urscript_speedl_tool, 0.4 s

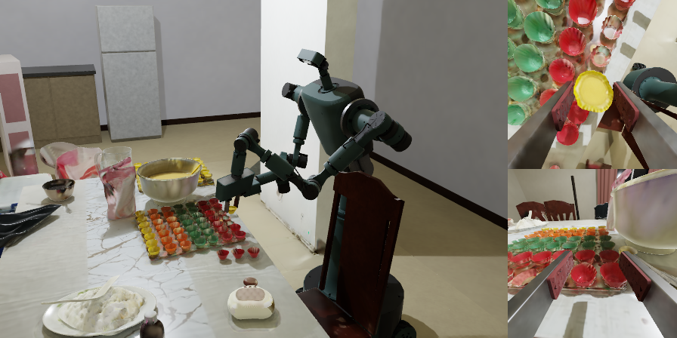R -130 755 1777, -90 17 -40, -40 4 91, 48. L -85 738 1601, -15 96 24, 72 -6 70, 38. Camera 827, 0 34 94, 100 0 0

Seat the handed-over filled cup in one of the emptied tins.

speedl(in_tool([-0.030, 0.580, -0.096, -1.22, 0.05, 0.11]), a=5) # right
rq_move(114) # right
speedl(in_tool([0.000, 0.000, 0.000, 0.00, 0.00, 0.00]), a=5) # left
rq_move(152) # left
